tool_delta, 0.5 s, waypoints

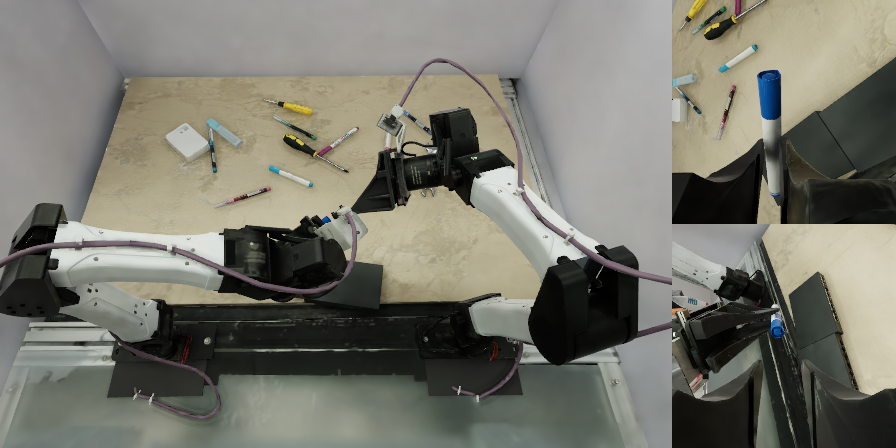R 45 617 386, -95 31 1, 24 72 65, 34. L -60 671 341, 24 57 78, 61 53 -58, 14. Camera 830, 0 87 49, 100 0 0

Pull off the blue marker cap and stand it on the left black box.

R502491525507496499501 L487489497506499508486
